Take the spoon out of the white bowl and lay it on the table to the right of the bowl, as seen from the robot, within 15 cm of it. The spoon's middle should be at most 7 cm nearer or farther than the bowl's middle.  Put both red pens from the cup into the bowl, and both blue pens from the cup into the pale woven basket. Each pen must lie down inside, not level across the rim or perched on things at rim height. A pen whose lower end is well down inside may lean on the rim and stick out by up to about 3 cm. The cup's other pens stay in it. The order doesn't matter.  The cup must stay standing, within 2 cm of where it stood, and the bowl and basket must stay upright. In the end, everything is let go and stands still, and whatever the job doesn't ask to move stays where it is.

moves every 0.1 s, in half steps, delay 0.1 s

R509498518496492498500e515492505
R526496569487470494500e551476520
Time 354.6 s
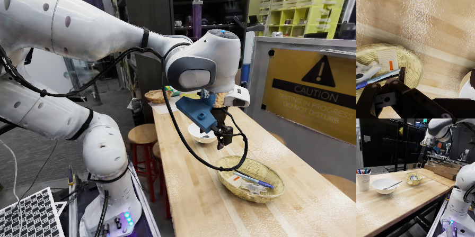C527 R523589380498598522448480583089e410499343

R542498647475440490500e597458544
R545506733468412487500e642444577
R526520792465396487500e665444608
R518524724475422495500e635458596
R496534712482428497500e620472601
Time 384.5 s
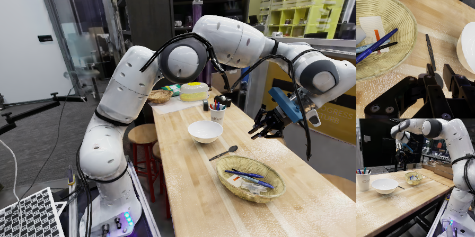C527 R565597401435574517473456586021e498517377

R430478554511458462500
R432480549511458462500
R434484542510460460500
R436486541512460459500
R437486538512458459500
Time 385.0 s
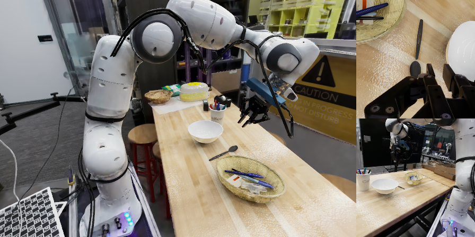C527 R560593416452587511444460572021e481504379

R437488538512458459500
R438488537510458460500
R439490539509458459500
R442492540509458459500
R442492540511458457500
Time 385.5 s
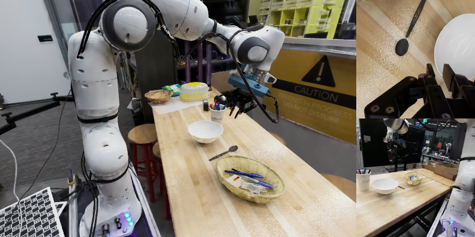C527 R554589429473596511420471553021e465496376

R444492538511458457500
R444492538511458457500
R445492540509458459500
R444492543508458457500
R445492547508458457500
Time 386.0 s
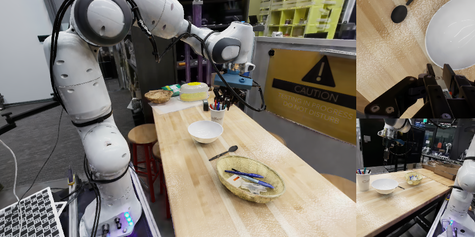C527 R549586442495598517405490531021e452492372

R444492553510456456500
R443492556510456456500
R444492557509458459500
R445492555507462462500
R452496540504468469500
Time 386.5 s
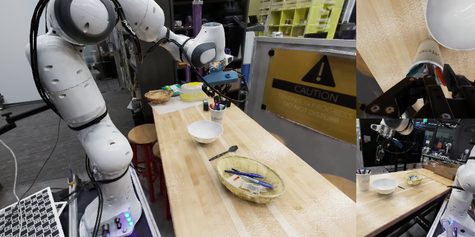C527 R543582458516595527401514508021e443491368

R460500533501476476500
R466502524500482481500
R470504519499484484500
R474506515499486487500
R476506511497488488500
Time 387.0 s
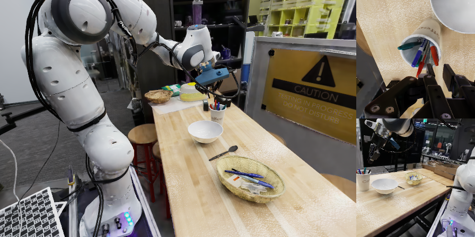C527 R538580468524591533403526498021e440490367

R477508505496490491500
R481508503496490491500
R481510503497492492500
R482510505497492492500
R482512505497492492500
